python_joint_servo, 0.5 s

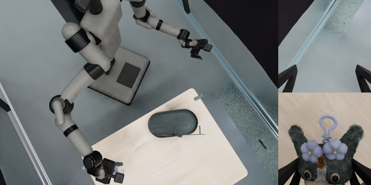R joints 38 83 56 -91 23 52 -69, 353 -639 81, 30 5 -95, 17 -98 1, 66. L joints 5 14 0 -98 0 41 -1, 598 276 -72, 75 11 -66, -2 -98 -20, 89. Torso joints 457. Base. Camera 392 -360 1113, -7 16 -98, 91 41 0
right.servo_j([0.659, 1.445, 0.981, -1.588, 0.393, 0.904, -1.209])
right.gripper.move(0.066)
left.servo_j([0.086, 0.249, 0.001, -1.710, 0.005, 0.711, -0.014])
left.gripper.move(0.089)
torso.move(0.457)
base.move(0.000, 0.000, 0.000)

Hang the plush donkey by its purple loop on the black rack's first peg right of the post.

right.servo_j([0.682, 1.149, 1.201, -1.709, 0.429, 0.912, -1.122])
right.gripper.move(0.061)
base.move(0.000, 0.000, -0.001)
